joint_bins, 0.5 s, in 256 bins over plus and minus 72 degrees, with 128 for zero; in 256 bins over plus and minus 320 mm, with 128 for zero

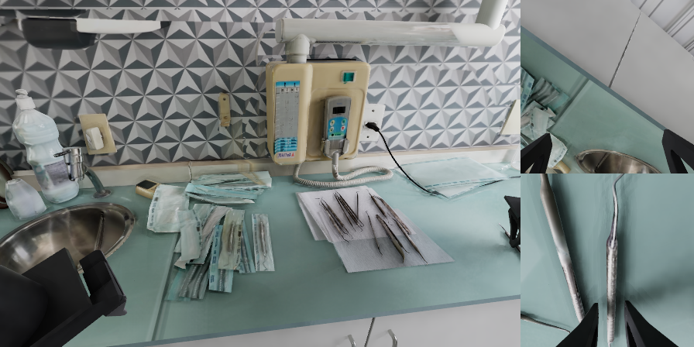R joints 29 -160 17 97 9 42 1, 569 -482 18, 12 -3 -99, 32 95 0, 21. L joints -18 92 49 -150 9 14 91, 306 251 125, 36 -5 -93, -62 73 -28, 89. Torso joints -520. Base. Camera 150 59 394, 89 1 -45, 0 -100 -1

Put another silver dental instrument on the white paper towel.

129 127 129 128 128 127 128 0 128 128 128 128 128 128 128 253 128 128 128 128
